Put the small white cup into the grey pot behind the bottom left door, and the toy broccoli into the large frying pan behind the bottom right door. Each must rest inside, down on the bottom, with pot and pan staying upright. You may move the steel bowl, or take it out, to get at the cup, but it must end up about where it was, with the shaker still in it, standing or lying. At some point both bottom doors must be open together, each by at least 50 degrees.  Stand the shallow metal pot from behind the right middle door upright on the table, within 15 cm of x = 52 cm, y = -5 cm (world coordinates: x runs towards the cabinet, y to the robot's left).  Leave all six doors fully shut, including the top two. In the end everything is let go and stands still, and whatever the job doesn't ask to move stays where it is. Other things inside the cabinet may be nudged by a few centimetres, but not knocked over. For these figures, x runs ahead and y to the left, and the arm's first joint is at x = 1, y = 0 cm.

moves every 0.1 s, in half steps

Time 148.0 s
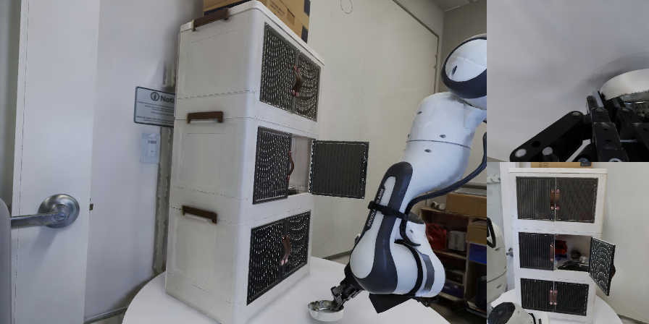C501 R573598438478585547413505451008e614456372

R494520501
R496516500
R496510500
R496506500499502503517
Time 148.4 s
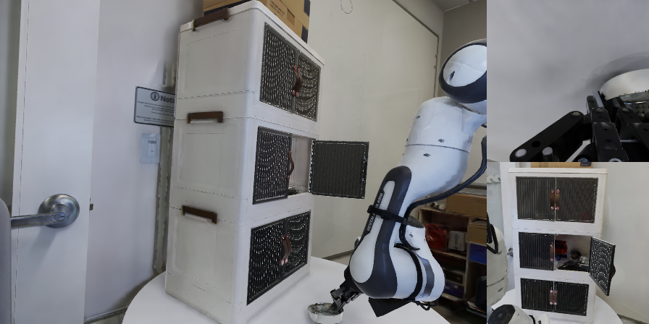C501 R573600438478585548413505451008e614458372

R496504500499502503517
R496504500499502503517
R497506499499502503508
R499506498
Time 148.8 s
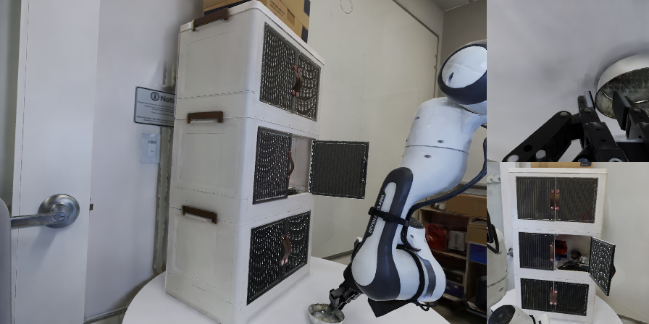C501 R572600438478585548413505451025e613458372

R499504498
hold
hold
hold
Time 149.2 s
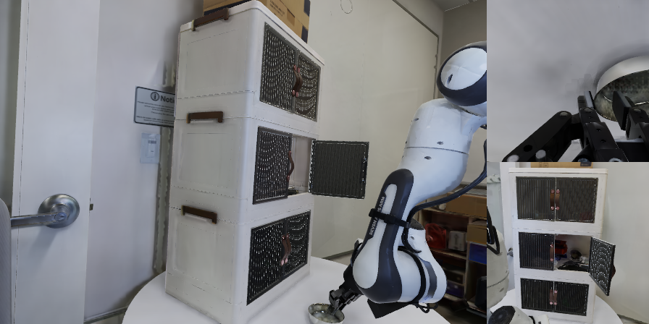C501 R572601438478585548413504451025e613458372

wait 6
R504470495
R508440490
R520404498497502499500
R533372501493502500500
R549350508487506498500
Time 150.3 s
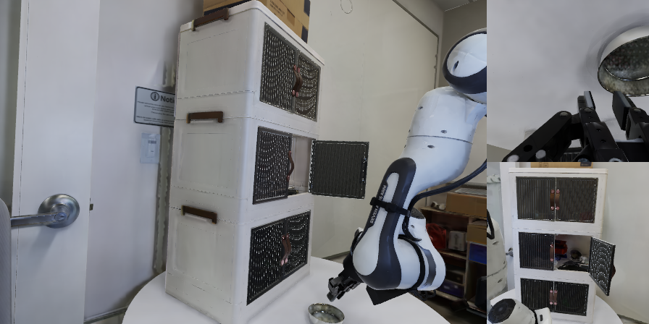C501 R572591442477584550412504452025e615451370

R564340514484506496500
R571336514482508497500
R573338513482508497500
R570342508482508497500
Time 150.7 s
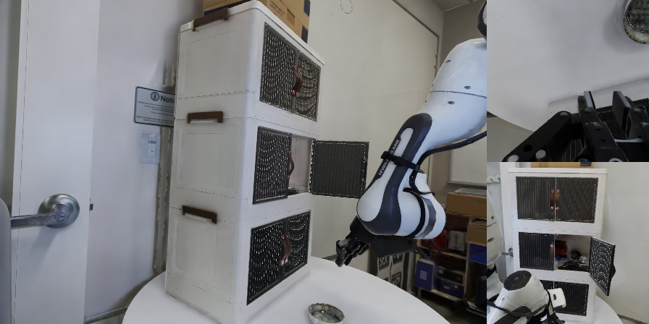C501 R580569450480586547410503456025e623434361

R564346506482506497500
R550346503483506498500
R541344503485506497500
R524342502487506498500
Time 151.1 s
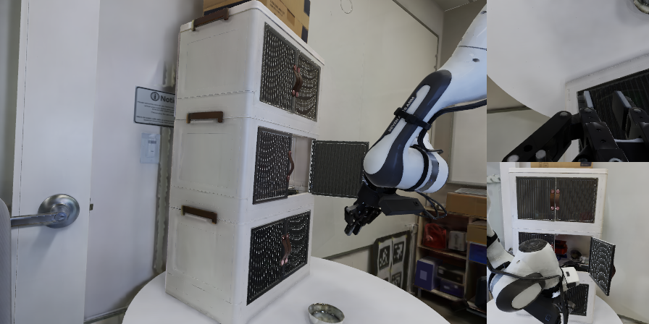C501 R587547455482588543409501459025e629421349

R510340506490504499500
R493342504490502499489
R482344506492502498489
R475346505492502498487
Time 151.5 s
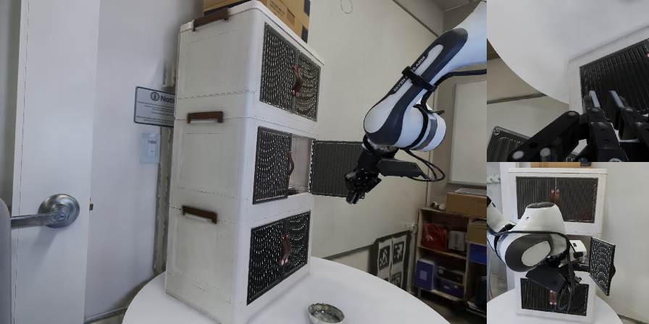C501 R586524459483589542408500461014e631414338

R475348508492502498500
R476348510494500497486
R478348513494500497490
R491350519495496499492
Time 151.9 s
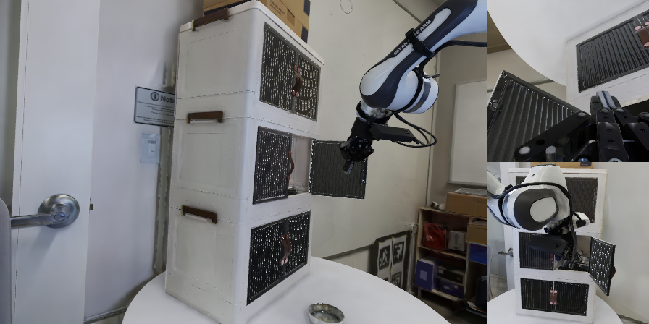C501 R582501463483590541408500461000e632411332

R503354528496494500500
R529366541498486501500
R548376553501476502500
R570394563502468503500
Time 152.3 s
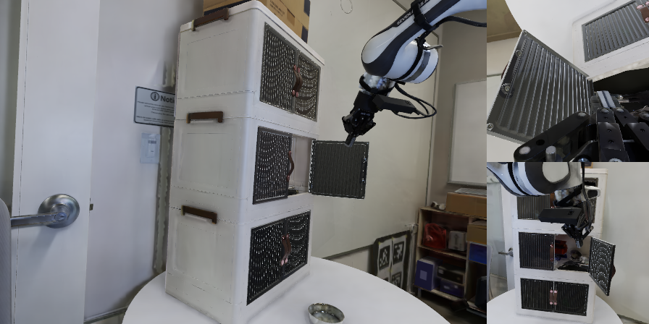C501 R587481470482589542409502458000e633410331

R581408571503462505500
R572434576501464506500
R557456580501468506500
R540472583501472506500
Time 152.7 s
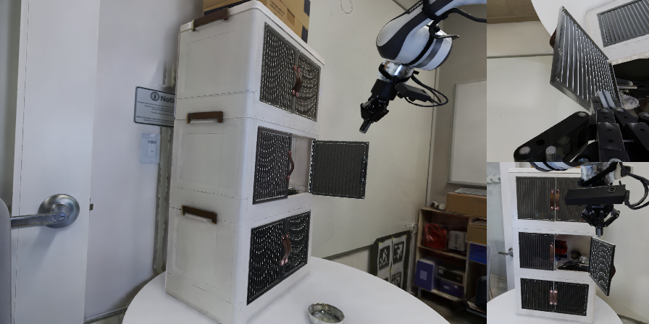C501 R601469480476587542415503447000e636412335

R513486562500478507500
R507496568499482505500
R506502573497486506500
R511502586497486506500
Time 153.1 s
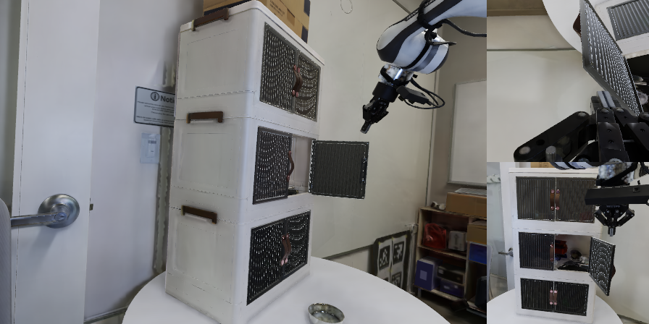C501 R606469489475587542417503444000e637417344

R507502570497488506500
R507528559499488505500
R503554545499488505500
R496550528498488508500
